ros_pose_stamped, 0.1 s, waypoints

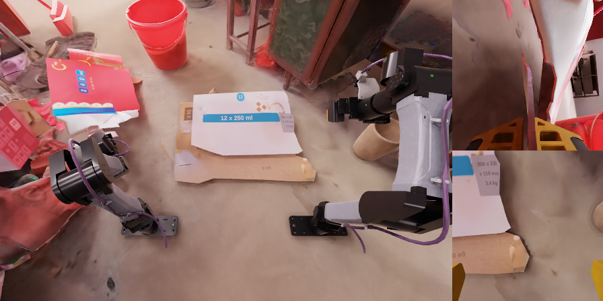R 275 -357 297, 44 0 -90, -2 -100 -1, 93. L 327 550 111, 70 66 -26, 37 -3 93, 2. Camera -125 19 770, 51 1 -86, 1 -100 -1
right_pose: {position: {x: 0.2755, y: -0.3568, z: 0.2973}, orientation: {x: -0.975, y: 0.012, z: -0.224, w: 0.004}}
right_gripper: {position: 0.0930}
left_pose: {position: {x: 0.3270, y: 0.5499, z: 0.1115}, orientation: {x: 0.415, y: 0.677, z: 0.587, w: 0.159}}
left_gripper: {position: 0.0018}

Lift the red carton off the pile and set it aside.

right_pose: {position: {x: 0.2754, y: -0.3568, z: 0.2973}, orientation: {x: -0.975, y: 0.012, z: -0.224, w: 0.004}}
left_pose: {position: {x: 0.3503, y: 0.5430, z: 0.0729}, orientation: {x: 0.381, y: 0.730, z: 0.533, w: 0.195}}
left_gripper: {position: 0.0000}
